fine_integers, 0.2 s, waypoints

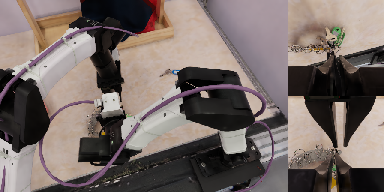R 235 -10 84, 97 -17 -19, -16 -98 9, 6. L 265 -23 104, -9 -16 -98, -18 -97 18, 11. Camera -118 3 724, 50 -15 -85, -30 -95 -1
23463,-974,8379,23027,-959,18748,595,26485,-2272,10375,29571,-2728,-1085,1114

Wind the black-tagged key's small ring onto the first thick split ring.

23519,-1037,8342,22964,-1010,18806,0,26414,-1488,9990,30487,-2326,-739,1067
